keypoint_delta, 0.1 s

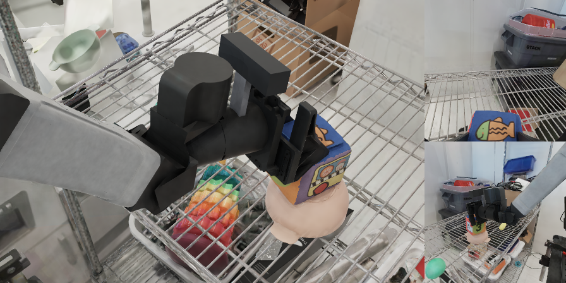R 118 473 422, 85 21 48, 51 -12 -85, 63. Camera 605, 0 75 66, 100 0 0

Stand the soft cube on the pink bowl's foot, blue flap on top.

R501497502505497494498498500
